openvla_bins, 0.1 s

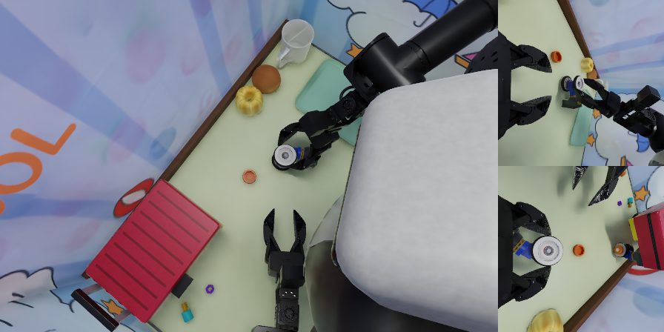R 104 -30 818, -55 43 72, -45 -88 18, 67. L 95 125 770, 6 -83 56, 100 6 -1, 50. Camera 871, 0 -21 -98

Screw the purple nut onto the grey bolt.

128 129 130 128 128 128 143 128 128 128 128 128 128 138
